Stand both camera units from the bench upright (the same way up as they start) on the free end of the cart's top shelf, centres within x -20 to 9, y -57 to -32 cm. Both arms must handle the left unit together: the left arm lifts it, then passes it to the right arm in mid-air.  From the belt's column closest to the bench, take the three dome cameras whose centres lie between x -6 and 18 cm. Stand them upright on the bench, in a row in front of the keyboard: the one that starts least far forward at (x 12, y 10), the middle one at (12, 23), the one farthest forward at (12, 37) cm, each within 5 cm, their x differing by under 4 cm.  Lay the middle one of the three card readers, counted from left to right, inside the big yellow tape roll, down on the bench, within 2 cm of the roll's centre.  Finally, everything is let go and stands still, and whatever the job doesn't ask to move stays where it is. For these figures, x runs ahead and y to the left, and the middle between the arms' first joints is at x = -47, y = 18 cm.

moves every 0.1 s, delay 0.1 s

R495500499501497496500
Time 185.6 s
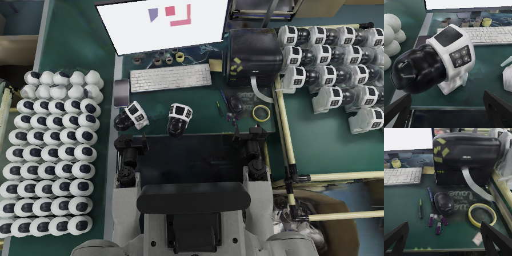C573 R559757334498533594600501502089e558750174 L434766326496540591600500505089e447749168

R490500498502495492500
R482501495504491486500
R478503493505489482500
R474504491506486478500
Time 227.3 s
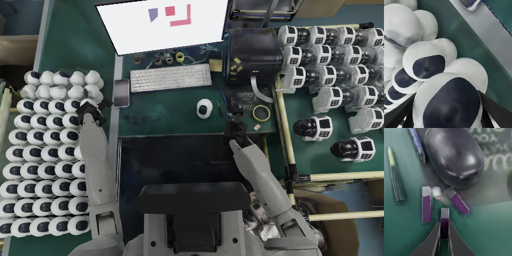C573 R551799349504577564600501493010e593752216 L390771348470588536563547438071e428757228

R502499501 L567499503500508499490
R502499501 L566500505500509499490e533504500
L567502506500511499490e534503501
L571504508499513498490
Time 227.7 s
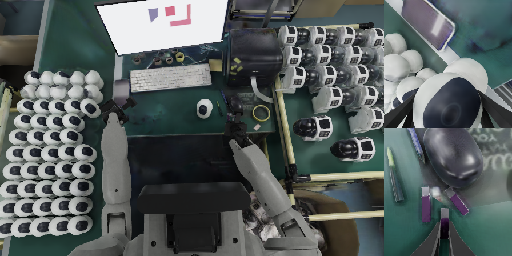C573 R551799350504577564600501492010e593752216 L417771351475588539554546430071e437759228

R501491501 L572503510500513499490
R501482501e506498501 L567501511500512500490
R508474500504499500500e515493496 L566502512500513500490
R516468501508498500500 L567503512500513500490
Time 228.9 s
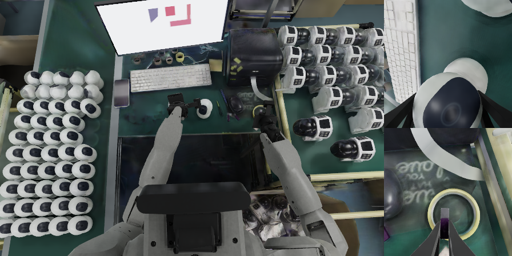C573 R588787358508572569600498491010e614741217 L485781363496589546519546413071e453757238

R498509508e506496512 L496509501
R492502503e507495507 L497508501
R494497501 L499506498
R498496502 L500504498e495500501
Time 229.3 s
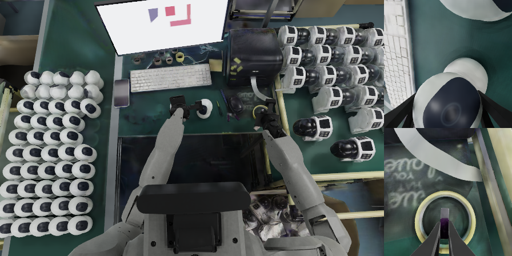C573 R588791360507574567600499491010e616740220 L483783363495588547519547414071e452757237

R495498501 L500503498e495500501
R495498500 L498502499
R496498500
R497499500
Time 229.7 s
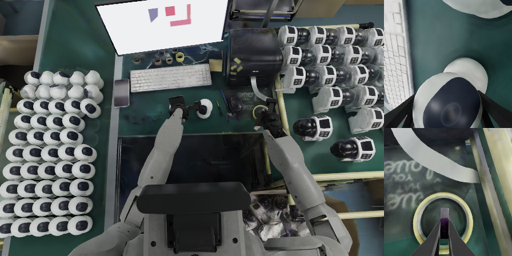C573 R587790360507573568600499492010e616739220 L483784363495589546520546414071e451757237

hold
hold
R499508503497500501500 L500501500
R500515506494500501500 L501503500
R501516508494500501500 L501502500500500500520
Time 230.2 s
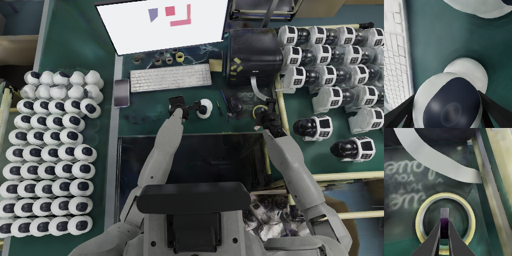C573 R587792360506575566600499492010e616739221 L483784363495589546520546414071e451757237

R500513508495500501500 L500502500500500500520
R499511504497500501500e505495512 L500501499499500500518
R499509502e509493508 L500502498
R504504501 L500503498
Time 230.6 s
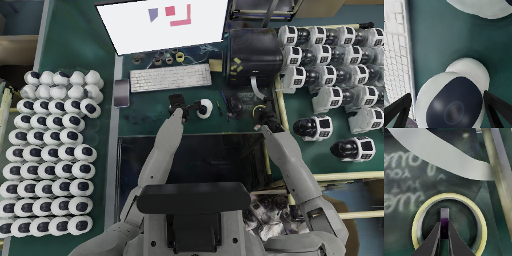C573 R584798362503579561600502493010e615740226 L483784364495588547520547414089e451757238

R507499502 L500503498
R503499501500500499507 L500491492
R502499501500500499507 L501479486
R502499501500500499505 L501464482
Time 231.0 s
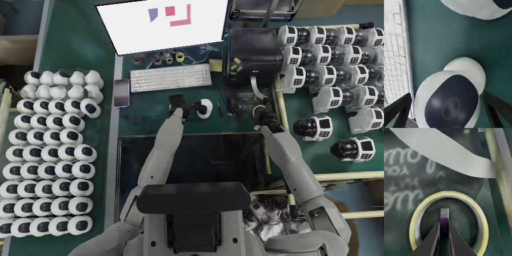C573 R586799362504579561600501492014e617739226 L483781362495589545520545413089e451757238

R502499501 L500459478
R501486500501500499500e511492501 L480466482501497500500
R500474498502500499500e515488498 L461473488501493500500
R497461493507500499509 L440488495500489501500
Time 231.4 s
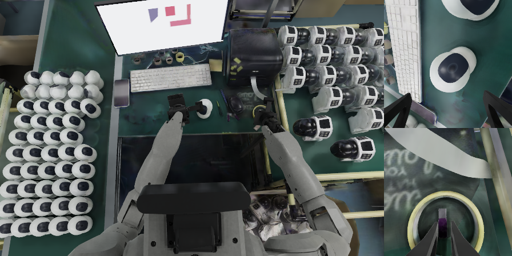C573 R586795361505579562600500492016e619737225 L479764354494588546524546415089e447758235

R495459486510500499509 L432497501500488501500e491502488
R487467471511499499521 L432501502499489501500e497502489
R481474463512499498517 L436502500499489500500
R484478466511499498519 L442499500500490499500
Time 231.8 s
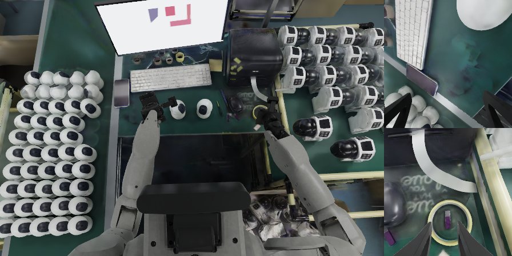C573 R584776356507565576600500491039e624732217 L450763355485588545538547420089e441758233

R485481472509499499511 L437499501499489500500
R493491484504500499506 L430499502499488501500e489499502
R501497495 L433499502500489501500e493499504
L438500502500489500500
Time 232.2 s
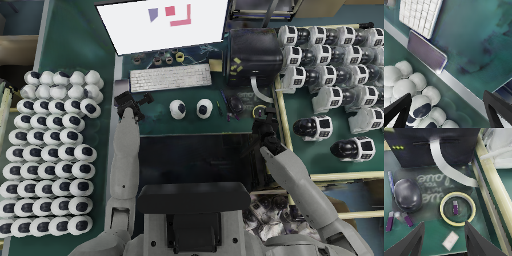C573 R579771348506559580600501492049e626730209 L422762355477588542551547428089e436758234

L441499503499490500500
Re496503497 L437499504499489500500
Re496504497 L430495505500488501500
L437499506500490501500
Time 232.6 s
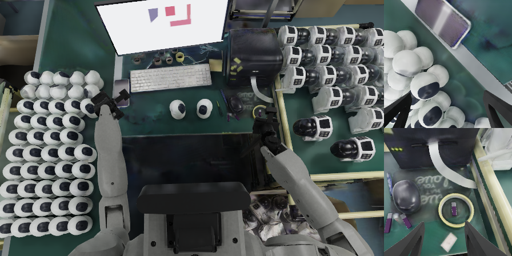C573 R581770349507558581600500491049e626730209 L398762355472589537562546436089e431756237

R498503498 L447505507500492500500e490495514
R498502498 L463514508500496500500e497497510
L477519509
L495515506
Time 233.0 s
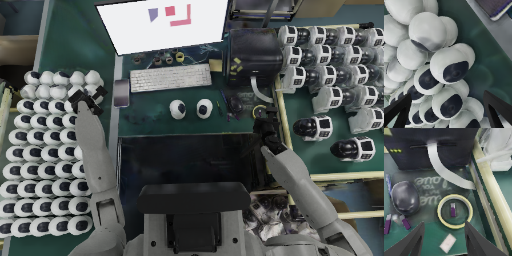C573 R580771349507559581600500491049e626731208 L380766357468588535566547441089e426755240

L499507501
hold
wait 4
L496507504
L493515508
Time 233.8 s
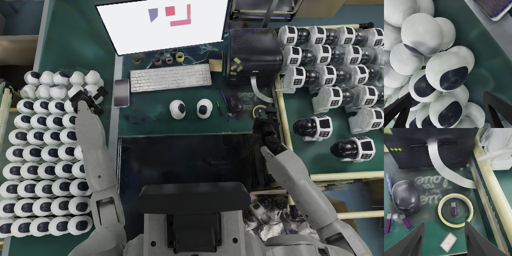C573 R580771349507559581600500492049e626731208 L379768358469588535565547441089e426755241

L491522509
L492524508
L493523508
L493522508
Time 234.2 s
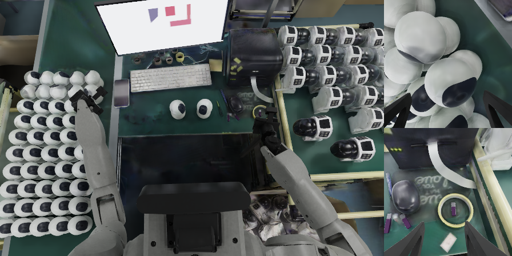C573 R580771349507559581600500492049e626731208 L376777362468588535565547441089e427754243

L494521507
L494521507
L497513504
L499505501
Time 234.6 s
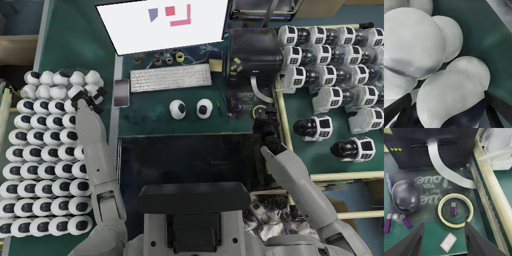C573 R580771349507559581600500492049e626731208 L373784365469588534566546441089e427754245

L500500500500500500460
L500500500500500500460
L500500499500500500460
L499500499500500500460
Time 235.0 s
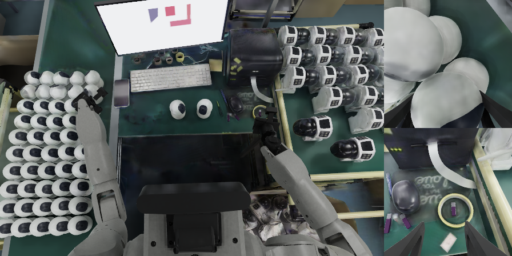C573 R580771349507559581600500492049e626731208 L373784365469589534566546440072e427754245

L499500500500500500460
L500500499500500500460
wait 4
L500491501
L500484500
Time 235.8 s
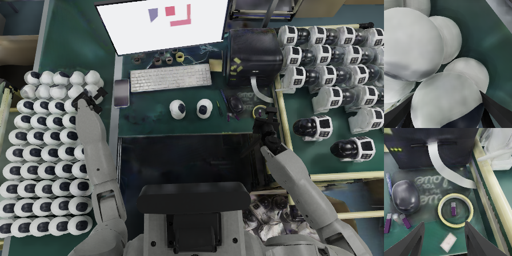C573 R580771349507559581600500492049e626731208 L374784364469589534566546440072e427754245

L508477501
L513473502
L515475503e496499502
L514479504e497499503
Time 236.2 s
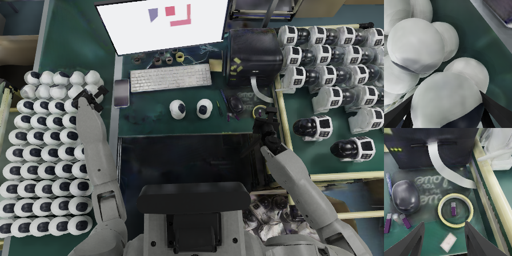C573 R580771349507559581600500492049e626731208 L379776364470589534566545440072e427754245

L505488502
L499494501
L498498501
L498498501
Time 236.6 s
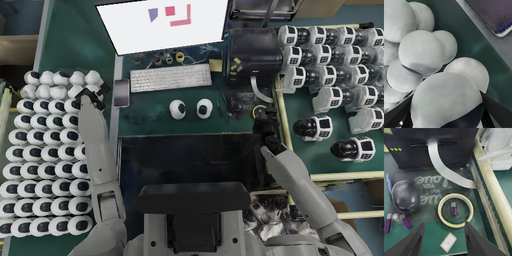C573 R580771349507559581600500492049e626731208 L381773365470589535566545440072e427754246

L498498501
L498498501
L498498501
L499498501
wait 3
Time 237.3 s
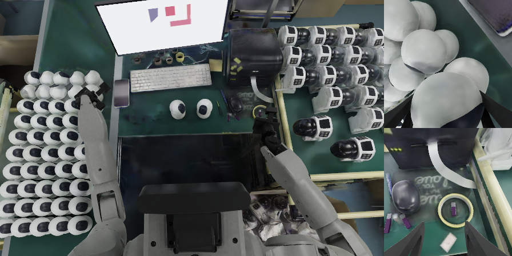C573 R580771349507559581600500492049e626731208 L381773365470589535566546440072e427754246

hold
L513499500
L527498500500502500490
L546497499500505499490
L560499497499506499490
L566502495499507499490
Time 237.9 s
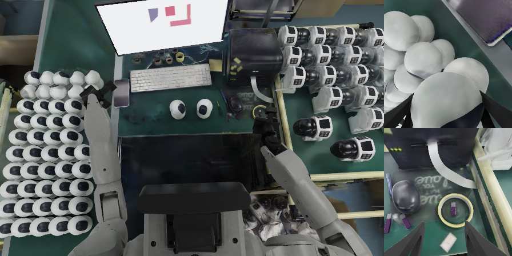C573 R580771349507559581600500492049e626731208 L394769366470588536563547438072e431754245

L567503494500509499490
L565504492500513499490
L566506490499515499490e523506482
L566509488499517499490e520505482
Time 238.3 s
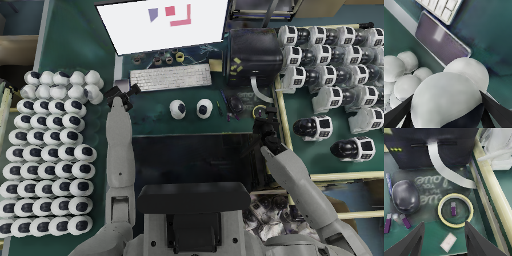C573 R580771349507559581600500492049e626731208 L420770365476588541551547428072e439756240

L568509488499517499490
L558515490499514499490
L546520492500511499490
L528526494500506499490
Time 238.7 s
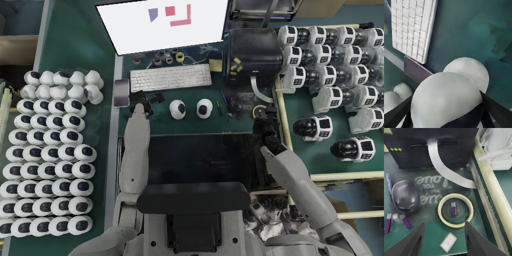C573 R580771349507559581600500492049e626731208 L444774363486588545536547419072e445758235

L516529495e499502491
L508523497e494501495
L501515497
L499509498
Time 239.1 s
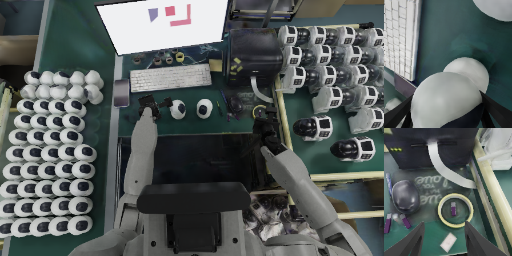C573 R580771349507559581600500492049e626731208 L448783362487589544535546418072e446758233

L500507499
L501506498
L501504498
L501503499
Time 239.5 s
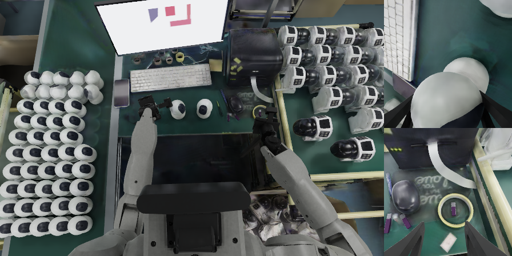C573 R580771349507559581600500492049e626731208 L448783362487588545534547418072e445758232

L501503498
L501502498
hold
hold
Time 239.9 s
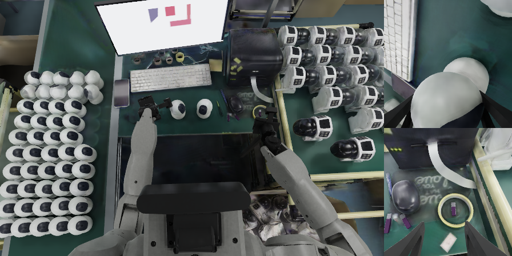C573 R580771349507559581600500492049e626731208 L448784362487589545535546418072e445758232

hold
hold
L500501501
L500502500
L500502500500500500518
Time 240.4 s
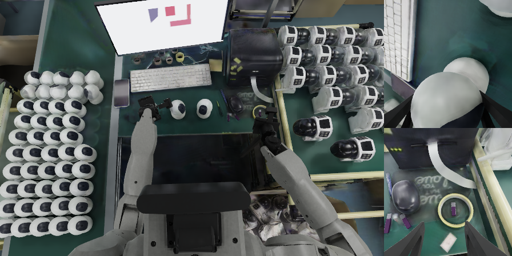C573 R580771349507559581600500492049e626731208 L448784362487588545535546419072e445758232

L500502500499500500518
L500501500499500500517
L500502499
L500502498
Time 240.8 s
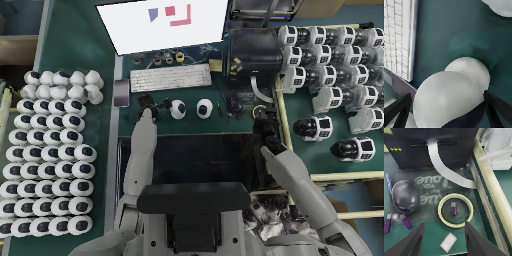C573 R580771349507559581600500492049e626731208 L448784362487588545535547419089e445758232

L500502499
hold
hold
hold
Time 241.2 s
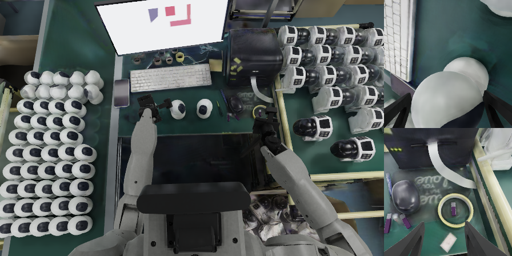C573 R580771349507559581600500492049e626731208 L448785362487589544535546418089e445758232

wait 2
L502488494
L503477488
L505462483
L506458479e489501493
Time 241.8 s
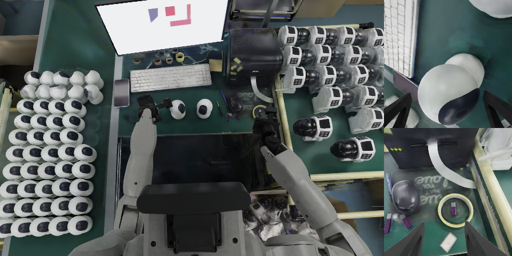C573 R580771349507559581600500492049e626731208 L449776358487589544535545418089e444759231

L502463472e487502487
L495467469
L491480468
L490489470
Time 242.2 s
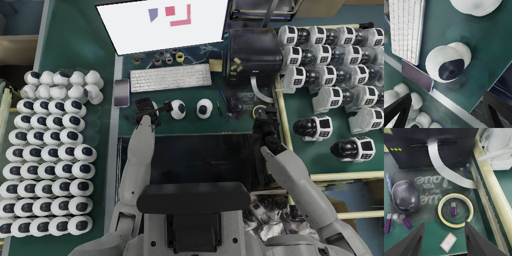C573 R580771349507559581600500492049e626731208 L450762347488589545535546418089e441759226

L493497482
L497501492e503501491
Le505501497
hold
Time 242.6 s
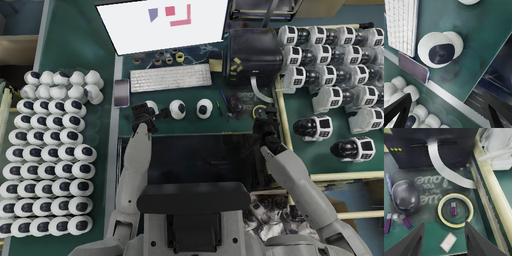C573 R580771349507559581600500492049e626731208 L447762342487589544535546418089e439760221

hold
hold
hold
hold
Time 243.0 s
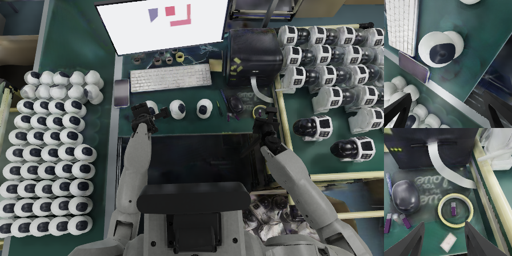C573 R580771349507559581600500492049e626731208 L447762342487589544535546418089e440760221

hold
hold
hold
hold
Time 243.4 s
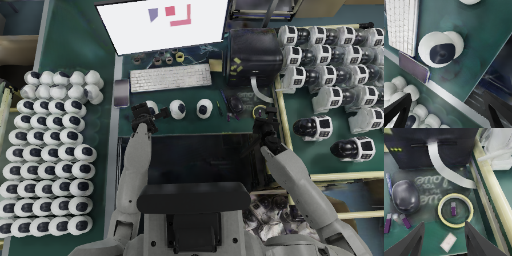C573 R580771349507559581600500492049e626731208 L447762342487589544535546418089e440760221

hold
hold
hold
hold
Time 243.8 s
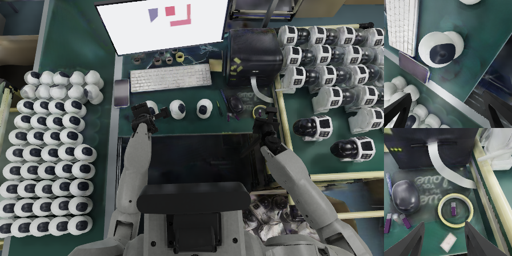C573 R580771349507559581600500492049e626731208 L447762342487589544535546418089e440760221

done
